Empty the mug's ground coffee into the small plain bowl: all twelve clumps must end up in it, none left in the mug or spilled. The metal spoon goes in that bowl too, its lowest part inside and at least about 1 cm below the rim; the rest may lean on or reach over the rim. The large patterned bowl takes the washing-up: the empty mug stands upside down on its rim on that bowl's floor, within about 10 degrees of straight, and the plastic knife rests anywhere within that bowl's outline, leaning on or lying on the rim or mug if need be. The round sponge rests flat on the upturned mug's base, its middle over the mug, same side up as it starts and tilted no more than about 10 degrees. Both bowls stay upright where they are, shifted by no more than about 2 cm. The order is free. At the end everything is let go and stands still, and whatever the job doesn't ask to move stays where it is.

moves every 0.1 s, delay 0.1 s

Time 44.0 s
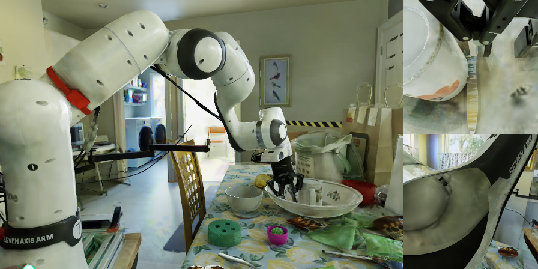C505 R579586473520598501598480506030e492466400

R498492501
R497482501
R492463500
R488448499
R483440496
R478439492
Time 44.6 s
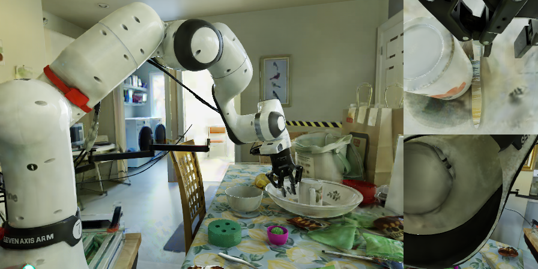C505 R579576475522598503597478506030e489460399

R472449484500502503500
R467460478501502504500
R458474465503502506500
R451482457505503507500
R442487447508503507500
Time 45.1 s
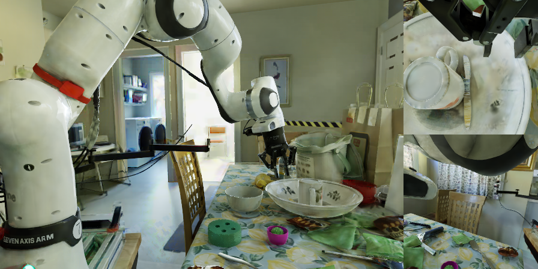C505 R570559469519598505598481503030e481445391

R436489441509503506500
R431493436510503506500
R429496434510503505500
R430502434510503504500
R432508435510503503500
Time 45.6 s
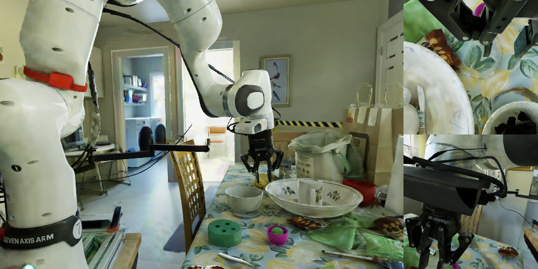C505 R547559449509598517600491496030e467429378

R435514437510503502500
R439519439509502502500
R446520445508502501500
R452519451507501500500
R465513466506500499500
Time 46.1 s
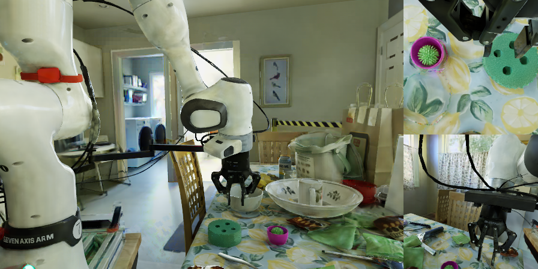C505 R522568424503596529599500489030e451421374

R477507478505500499500
R492499494504499498500
R502494505503498498500
R507492512503498498500
R509491514503498498500
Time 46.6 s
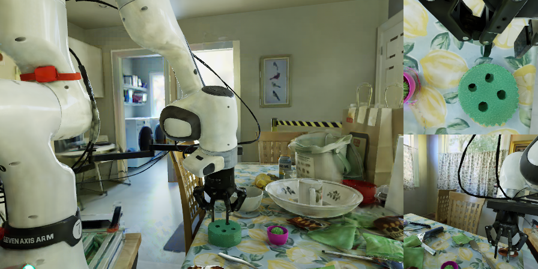C505 R511573413502595532599502487030e446420374

R509492514503498498500
R509492514503498499500
R509493513503499499500
R508494510
R504497507
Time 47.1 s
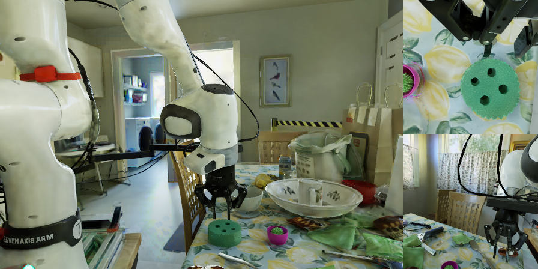C505 R513572415504594533599500488030e446420375

R501499504
R499500502
hold
hold
hold
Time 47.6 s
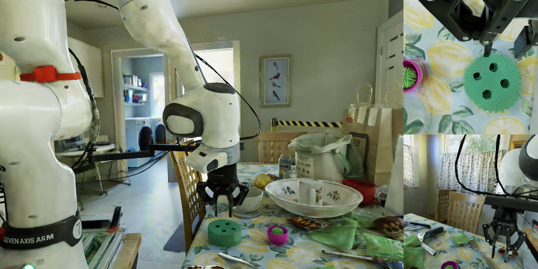C505 R514571416504594534599500488030e446420375

hold
R500501500500500500540
R500501500500500500540
R500501500500500500540
R500501500500500500540
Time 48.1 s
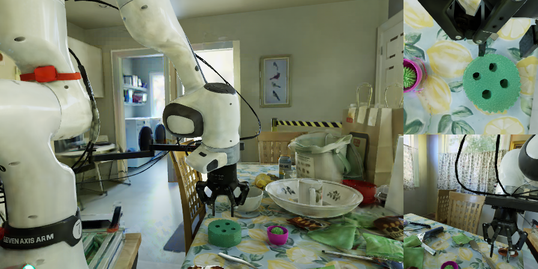C505 R514571416503594534599501488042e446420375

R500501500500500500532
R500501500500500500523
R500501500500500500514
hold
hold
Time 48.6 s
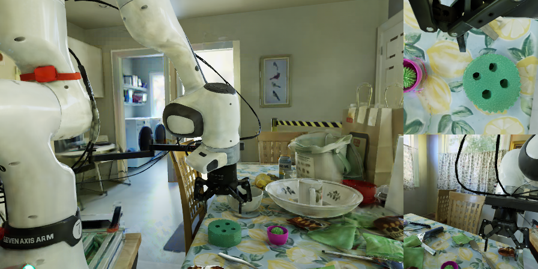C505 R514571416503594534599501488084e446420374

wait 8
R501510500
R501519501
R502532503
R501542505
R501547507
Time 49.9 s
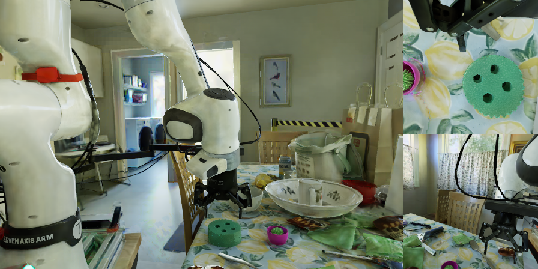C505 R514575415504594534599500488084e452422373

R501548508
R502542512
R503535515
R505523519
R505514522
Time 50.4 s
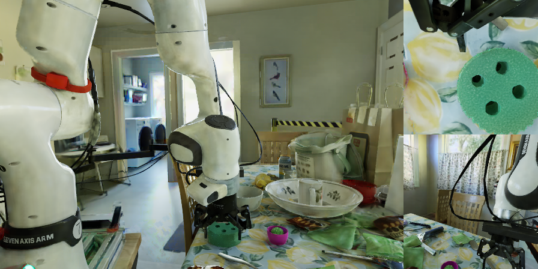C505 R513590417503594534599501489084e473432368

R506506523
R505502523
R503500517
R502499510
R502499504
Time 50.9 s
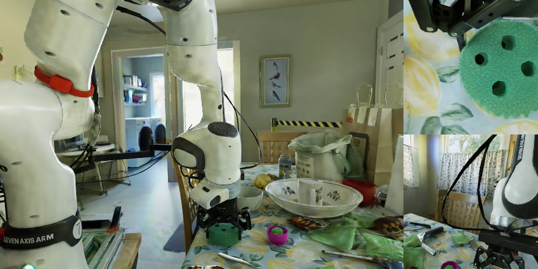C505 R514593424502593536599502490084e479437368

R502499501
R502499501
R502499501
R501499502
hold
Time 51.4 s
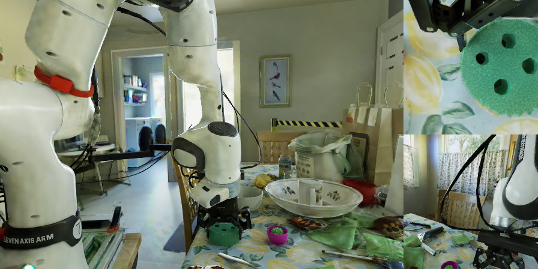C505 R514593425503594535599501489084e479437369

hold
hold
hold
hold
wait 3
R500499499500499500460
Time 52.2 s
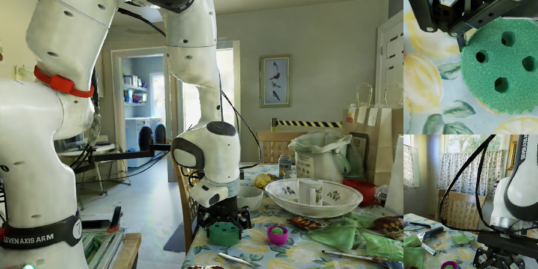C505 R515593425503594534599501488084e479437370

R500499499500499500460
R500499499500499500460
R499499500500500500460
R498499500500500500460
R498499500500500500460
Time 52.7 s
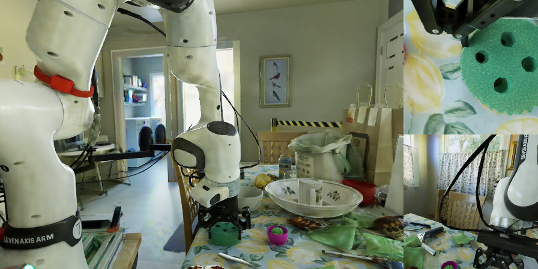C505 R515593425504594534599500489077e479437370

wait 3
R498499500
hold
hold
R499491499
R500482499
R500462500
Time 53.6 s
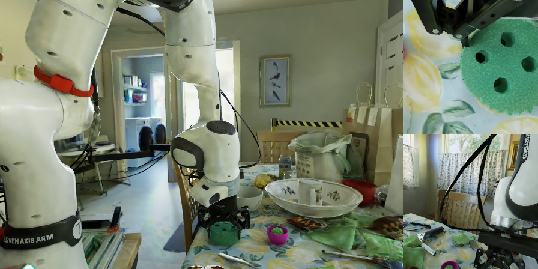C505 R515592425504594534599500488076e477435370

R499444501
R502430501
R503422501499500500490
R509428503499502500490
R514437506498503500490
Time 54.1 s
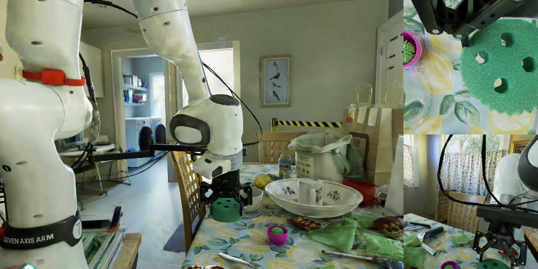C505 R517576427503593536599501488076e459424374

R525453513499505500490
R535466520500506501490
R551480532501507501490
R564490541502509502490
R574500548503510503490
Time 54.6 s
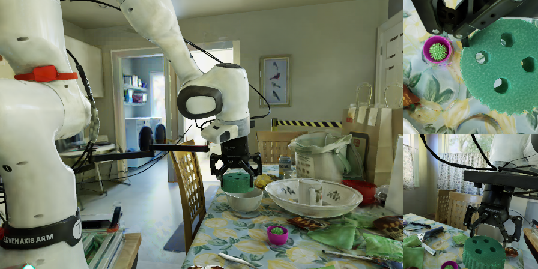C505 R527556431509595531598497480076e444420376

R580507553504511504490
R585512554505512504490
R587515555504512504490
R587516554503512504490
R587517554502512503490
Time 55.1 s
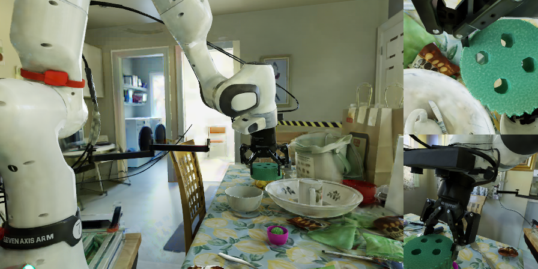C505 R553553448514594531594497466076e464427377

R587516553502511503490
R587517552501511503490
R581518546500510503490e550562540
R575519541500509502490e544564541
R562525534499506502490
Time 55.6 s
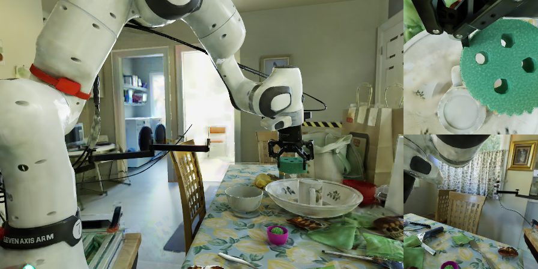C505 R580553465517594531588500452076e481442385

R552530530499504501490
R541536523
R534540517
R525539511
R518536507
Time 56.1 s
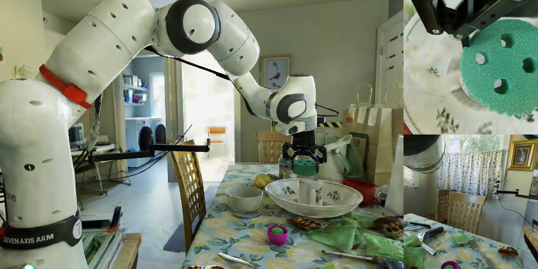C505 R594558473518593531585501447076e489455394

R513528504
R510521503
R508516502
R506515501
R505515500
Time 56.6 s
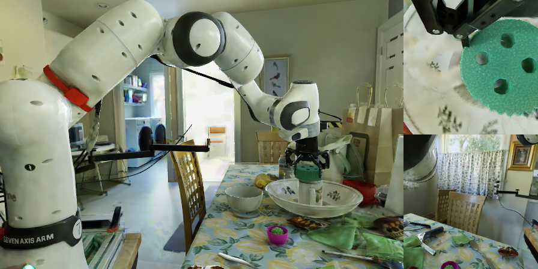C505 R596562475518593531585501447076e492461395

R505516500
R505514500
R504510501
R503505501
hold
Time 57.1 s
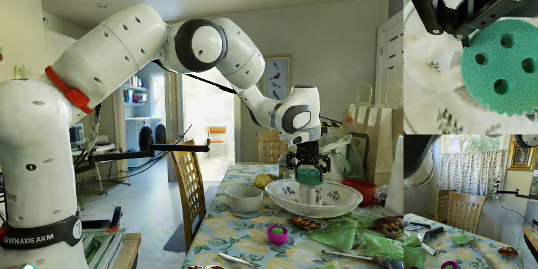C505 R597566475518594529585500447076e493464397

hold
hold
hold
hold
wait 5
R499499499500500501514
